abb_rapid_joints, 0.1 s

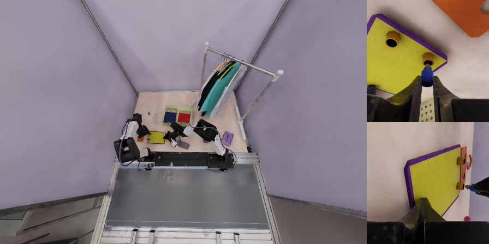R joints 59 126 67 16 -49 -106, 171 191 19, -40 80 -44, 11 52 85, 0. L joints 14 74 46 -61 -4 -114, 208 336 67, -1 7 -100, 79 61 4, 15. Camera -164 -15 962, 47 3 -88, 1 -100 -3
T_ROB_R: MoveAbsJ [59.3,126.1,66.7,16.4,-48.5,-106.2], vmax, fine, tool0;
T_ROB_R: g_MoveTo 0.0;
T_ROB_L: MoveAbsJ [13.8,73.7,45.7,-61.2,-4.0,-113.9], vmax, fine, tool0;
T_ROB_L: g_MoveTo 15.1;

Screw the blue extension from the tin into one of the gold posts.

T_ROB_R: MoveAbsJ [59.4,126.3,66.6,14.8,-47.9,-105.7], vmax, fine, tool0;
T_ROB_L: MoveAbsJ [13.9,74.3,45.0,-60.1,-4.0,-113.5], vmax, fine, tool0;
T_ROB_L: g_MoveTo 0.0;
